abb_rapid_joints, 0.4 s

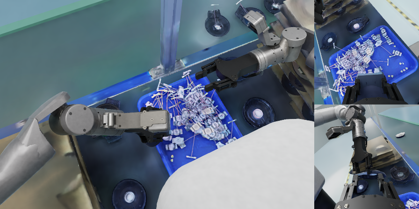R joints 21 69 -45 -94 74 -1 71, 328 -142 317, -1 100 0, 94 1 -34, 40. L joints -84 54 101 -118 -42 12 -42, 283 -12 245, -15 -73 -67, -90 38 -21, 42. Camera 113 81 895, 33 -14 -93, -40 -92 0
T_ROB_R: MoveAbsJ [20.7,69.0,-44.8,-94.5,73.6,-1.3,70.9], vmax, fine, tool0;
T_ROB_R: g_MoveTo 40.3;
T_ROB_L: MoveAbsJ [-84.2,53.6,100.9,-117.9,-41.6,12.0,-42.3], vmax, fine, tool0;
T_ROB_L: g_MoveTo 41.8;

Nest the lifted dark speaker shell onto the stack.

T_ROB_R: g_MoveTo 40.5;
T_ROB_L: MoveAbsJ [-69.8,56.6,91.8,-119.8,-41.6,-12.0,-22.9], vmax, fine, tool0;
T_ROB_L: g_MoveTo 19.7;
